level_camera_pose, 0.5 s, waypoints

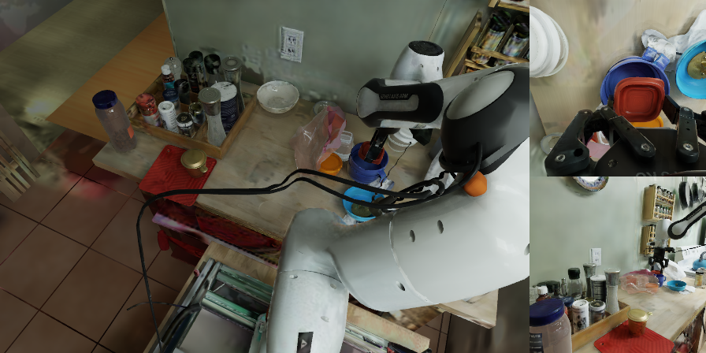R 302 776 646, -8 100 4, -43 0 -90, 69. Camera 878, 0 81 58, 100 0 0
R576694411492600504457500410069

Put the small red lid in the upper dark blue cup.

R576699412492600504457500410045
